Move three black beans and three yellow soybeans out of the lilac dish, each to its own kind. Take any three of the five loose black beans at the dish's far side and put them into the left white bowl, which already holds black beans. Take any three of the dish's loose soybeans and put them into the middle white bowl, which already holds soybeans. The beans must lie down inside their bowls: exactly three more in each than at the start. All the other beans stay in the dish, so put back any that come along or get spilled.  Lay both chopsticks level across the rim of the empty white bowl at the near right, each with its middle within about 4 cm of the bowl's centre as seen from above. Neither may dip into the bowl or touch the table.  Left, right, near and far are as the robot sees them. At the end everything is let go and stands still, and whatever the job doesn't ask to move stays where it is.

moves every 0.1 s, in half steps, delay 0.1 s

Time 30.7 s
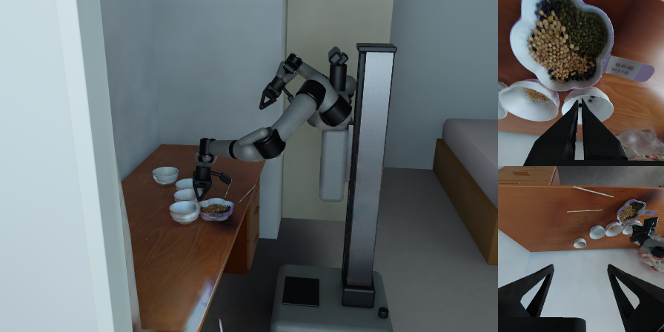C520 R515620762443582501489494401089e604619795 L453692680485599497518500402005e519615621

L448526489500472500500
L471524496500484500500
L490534499500494498500
L496540501
L498542500
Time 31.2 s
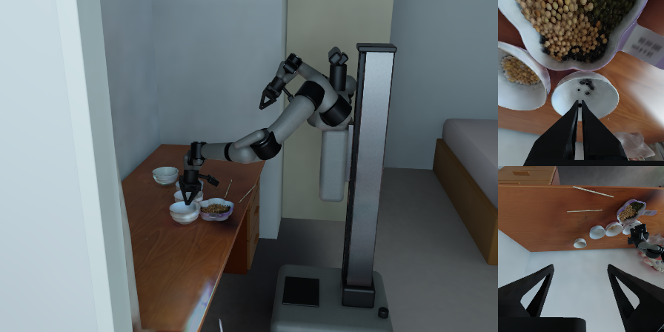C520 R515620762443582501489494401089e604619795 L444697678486599494535499406005e516618627

L501536506
L499524506502500500500
L499520506
L499518504
L500520502
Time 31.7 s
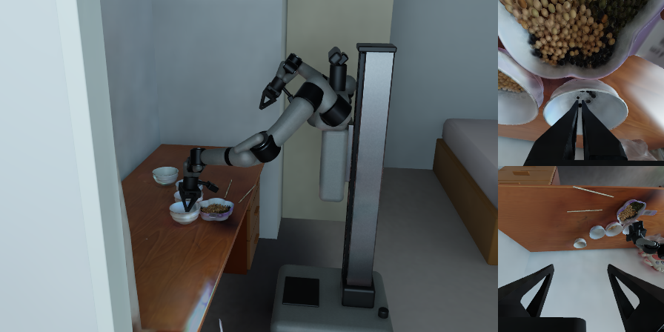C520 R515620762443582501489494401089e604619795 L443703678486599494535499406005e516621629

L500520502
L501518504
L501518504
L501514504502502502514
L501510504502502500506
